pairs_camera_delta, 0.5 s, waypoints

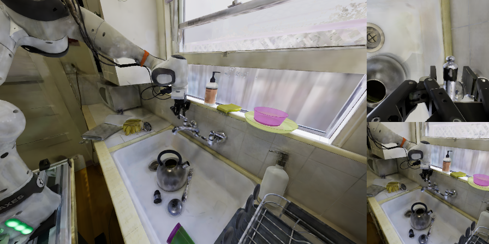R -14 -40 757, 2 75 66, 81 -41 43, 40. Camera 500, 1 -89 -46

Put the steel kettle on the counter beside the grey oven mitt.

position x=-24 y=-44 z=-52 rotation rx=+4.3 ry=-7.0 rz=-3.4 grip=-1
